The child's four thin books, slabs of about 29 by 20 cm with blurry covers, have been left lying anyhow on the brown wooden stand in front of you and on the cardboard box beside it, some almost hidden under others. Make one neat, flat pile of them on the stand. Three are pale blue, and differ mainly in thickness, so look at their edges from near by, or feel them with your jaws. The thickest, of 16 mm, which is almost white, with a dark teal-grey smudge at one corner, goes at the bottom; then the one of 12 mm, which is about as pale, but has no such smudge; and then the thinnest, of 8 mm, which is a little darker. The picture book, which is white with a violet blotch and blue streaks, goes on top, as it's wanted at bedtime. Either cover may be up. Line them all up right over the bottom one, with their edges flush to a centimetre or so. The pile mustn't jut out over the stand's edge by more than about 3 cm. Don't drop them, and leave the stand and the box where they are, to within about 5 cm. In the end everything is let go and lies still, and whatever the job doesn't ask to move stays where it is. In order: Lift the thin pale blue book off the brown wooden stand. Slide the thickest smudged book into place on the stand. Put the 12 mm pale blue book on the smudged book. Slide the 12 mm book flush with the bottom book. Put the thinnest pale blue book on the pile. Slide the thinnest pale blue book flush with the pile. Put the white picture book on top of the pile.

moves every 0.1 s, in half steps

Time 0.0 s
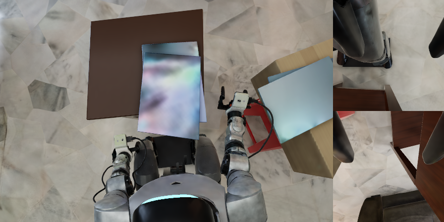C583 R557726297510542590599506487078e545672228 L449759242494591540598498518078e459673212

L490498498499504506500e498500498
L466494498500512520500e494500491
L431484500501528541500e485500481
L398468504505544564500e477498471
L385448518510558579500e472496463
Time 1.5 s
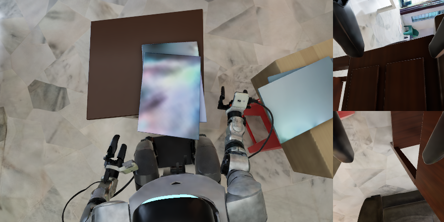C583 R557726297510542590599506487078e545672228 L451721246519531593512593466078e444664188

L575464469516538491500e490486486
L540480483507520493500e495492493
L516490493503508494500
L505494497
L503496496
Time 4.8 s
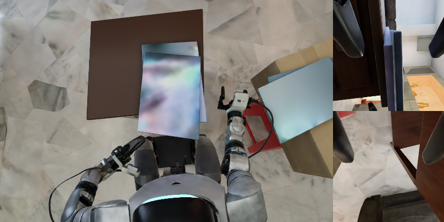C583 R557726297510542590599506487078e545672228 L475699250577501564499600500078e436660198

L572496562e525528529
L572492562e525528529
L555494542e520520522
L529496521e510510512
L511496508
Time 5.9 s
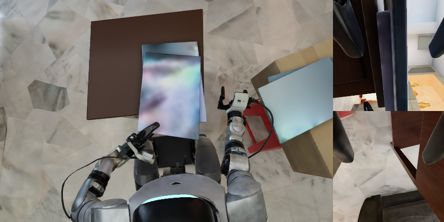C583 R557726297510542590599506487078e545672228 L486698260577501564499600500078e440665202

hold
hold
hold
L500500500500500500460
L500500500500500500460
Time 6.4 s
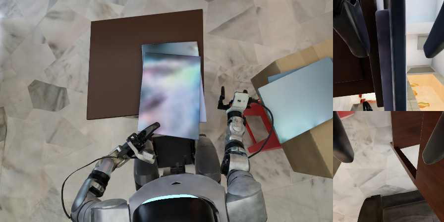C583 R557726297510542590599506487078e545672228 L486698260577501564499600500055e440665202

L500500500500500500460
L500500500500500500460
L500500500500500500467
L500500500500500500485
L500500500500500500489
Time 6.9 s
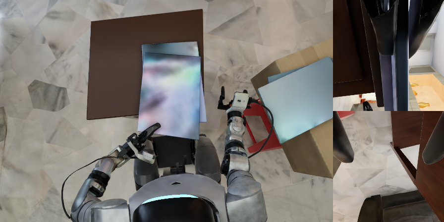C583 R557726297510542590599506487078e545672228 L486698260577501564499600500012e439665202

L500500500500500500489
L500500500500500500489
L500488500
L498476500
L498466502
L498460502
L499456504
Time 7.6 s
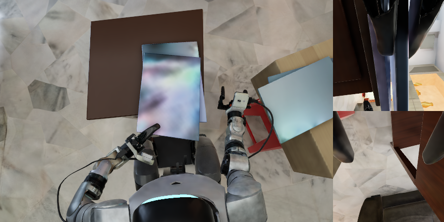C583 R557726297510542590599506487078e545672228 L486695259577505563497600497012e437663200

L499464506505500495490
L501470508507498493490
L500474510510498492490
L500476510509498494490
L500476510509500494490
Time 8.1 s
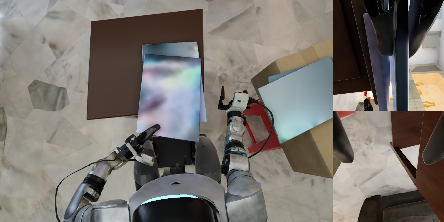C583 R557726297510542590599506487078e545672228 L486694258577506563496600495012e436662199

L500476510509498494490
L501478508507500493490
L499482508507498493490
L499492504
hold
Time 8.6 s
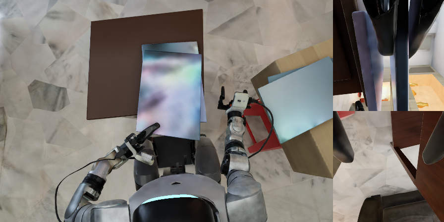C583 R557726297510542590599506487078e545672228 L486691259577501564500600499012e437662199

hold
hold
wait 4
L496496509502494500490e503502496
L480484533506474499490e511508486
L448470562510446500490e524514468
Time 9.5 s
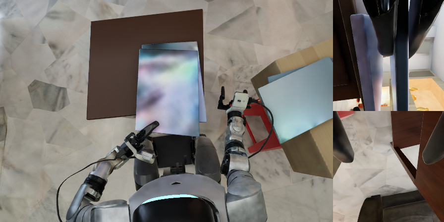C583 R557726297510542590599506487078e545672228 L485690262571500570500600500012e438663197

L402456584513418498490e537518454
L349452583508396499490e546518445
L307458557502386500490e549512444
L292470518494390501490e546506445
L313480487492408501490e538500456
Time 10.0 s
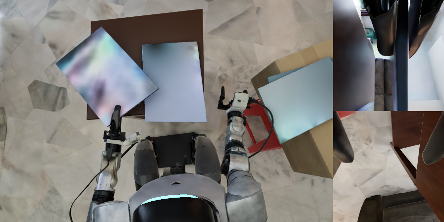C583 R557726297510542590599506487078e545672228 L455684273510498599501600502012e448666186

L370486477494438501490e525498472
L437488487495472503490e510498488
L486490498500494502490
L504492503
L506496501
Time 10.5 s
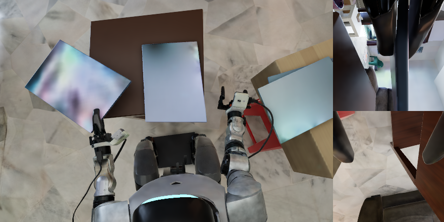C583 R557726297510542590599506487078e545672228 L438683270481502598502600499012e451666183

L504496501
L504496501
L504496501
L504496501
hold
hold
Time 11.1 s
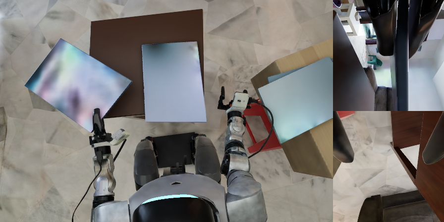C583 R557726297510542590599506487078e545672228 L439683270482501598501600499012e451666183

hold
hold
R502496498503498496500e501502496
R504486491509490485500e505504483
R503470480516478468500e512508466
R494454466524464454500e518510446
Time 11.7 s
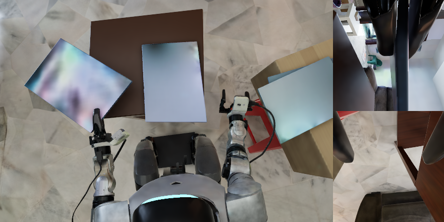C583 R557724293507537593600495494078e546673224 L439683270483501598501600499012e451666183

R472436461532448445500e519508436
R445430446536436443500e520504430
R420432427538426448500e519498426
R398440409534422455500e519492426
R389452395529422464500e516488430
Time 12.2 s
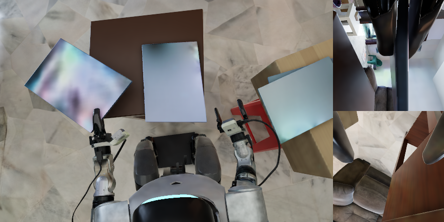C583 R547713280476520595586459530078e550673210 L439683270483501598501600499012e451666183

R396462390523428474500e513486437
R413470403517440483500e508486453
R443480431510460492500e506490468
R474490465505480497500e503494484
R494496487502494498500
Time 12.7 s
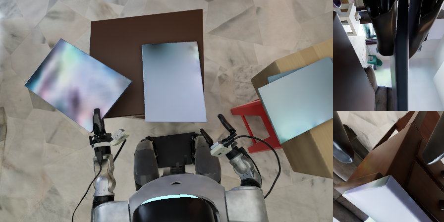C583 R530707262442514580563445555078e551671200 L439683270483501598501600499012e451666183

R501502492
R507502495
R507502497
R507502497
R507502497
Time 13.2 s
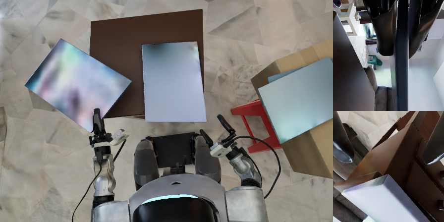C583 R530707262442514580562444555078e551671200 L439683270483501598501600499012e451666183

R505502497
hold
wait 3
R498496502503496496500e502500500
R489484506510486490500e508498501
R474466510524472478500e513496504
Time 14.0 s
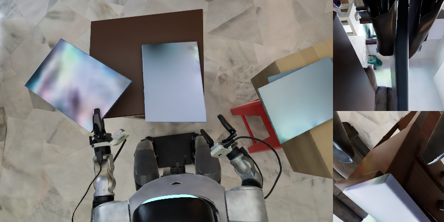C583 R529706262440513579559440555078e552670200 L439683270483501598501600499012e451666183

R460454509537458466500e521494510
R451448503546448455500e524494512
R446446496554442449500e528492515
R447450491558438445500e527492517
R452458485558440445500e527490519
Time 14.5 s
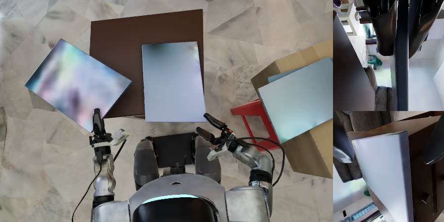C583 R520696262418514555513410542078e558669202 L439683270483501598501600499012e451666183

R462468483556444447500e525490519
R473476483549452452500e524490514
R480482486541464461500e518492511
R487488492529476475500e511494508
R494492499516488489500e505498505
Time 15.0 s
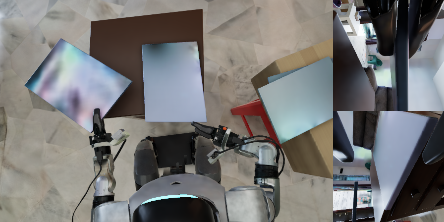C583 R515692258410525536478403512078e562667204 L439683270483501598501600499012e451666183

R499496504507496495500
R499494504
R499494506
R501494506
R501496504
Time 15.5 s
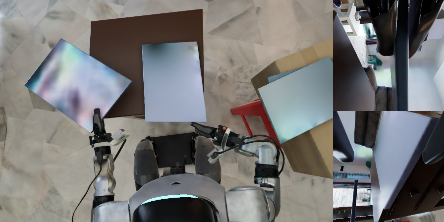C583 R515691258410526535476403510078e562667205 L439683270483501598501600499012e451666183

R501498504
R499498504
R500498502
hold
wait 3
R498500512500504500500e497502506
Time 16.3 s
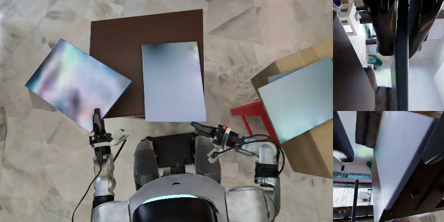C583 R515691259410526535476403510078e561667206 L439683270483501598501600499012e451666183

R494502544502514500500e491508517
R487500583504524501500e484514534
R481502608502534500500e478518547
R483502619500540502500e473516550
R486502603496536501500e474512544
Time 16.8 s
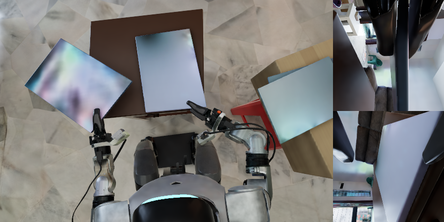C583 R512691277418525552478403512078e558670212 L439683270483501598501600499012e451666183

R490504569494524501500e482508533
R496502536496512499500e491504517
R498500514
R497496508
R497496508
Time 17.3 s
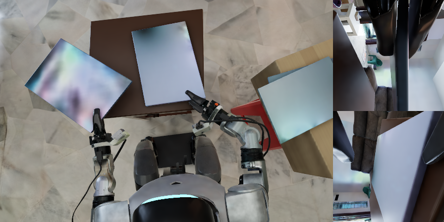C583 R511692283423527557479404517078e556671216 L439683270483501598501600499012e451666183

R497496508
R497496506
R497496504
R498496502
R498496502
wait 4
R500496498501504508500e497502491
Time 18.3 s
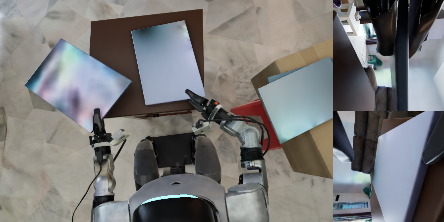C583 R511691284423526558479404516078e556671216 L439683270483501598501600499012e451666183

R507490495499518526500e490504474
R522484490498536548500e483506448
R547482486497550560500e478504431
R568482484501560563500e476500429
R578486483503558551500e477496435
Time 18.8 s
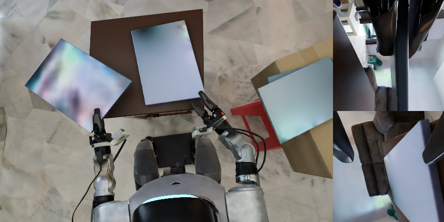C583 R519688281440500580521404515078e552672205 L439683270483501598501600499012e451666183

R562494485502544535500e484494454
R534498492501522516500e492496476
R513502494499508506500
R503508492
R503508492
